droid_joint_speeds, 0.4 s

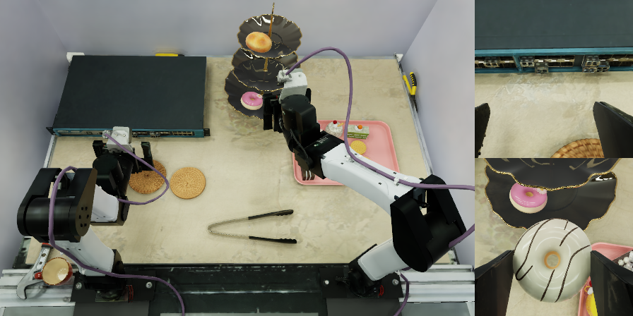R joints 34 87 56 9 24 7, 410 -116 180, 92 11 -37, 14 -99 4, 63. L joints -1 97 14 70 0 2, 369 299 53, 97 -2 -23, -2 -100 -3, 88. Camera -147 16 954, 47 -2 -88, -2 -100 1

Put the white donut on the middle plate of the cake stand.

[0.00, 0.46, 0.52, 0.03, 0.13, -0.02, 0.41, 0.00, 0.00, 0.00, 0.00, 0.00, 0.00, 0.00]
